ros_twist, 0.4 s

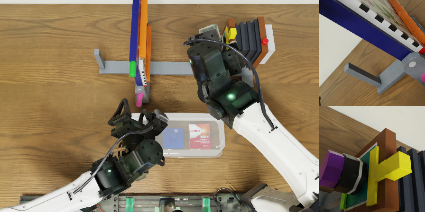R 394 -136 276, 84 -29 -45, 2 -83 56, 67. L 256 97 196, 97 5 -25, -16 -65 -75, 69. Camera 22 31 890, 33 -1 -94, 0 -100 1

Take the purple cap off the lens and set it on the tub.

right_twist: {linear: {x: -0.006, y: 0.029, z: -0.023}, angular: {x: -0.48, y: -0.03, z: 0.02}}
right_gripper: {position: 0.068}
left_twist: {linear: {x: -0.030, y: 0.112, z: 0.019}, angular: {x: -0.37, y: 0.11, z: 0.28}}
left_gripper: {position: 0.070}
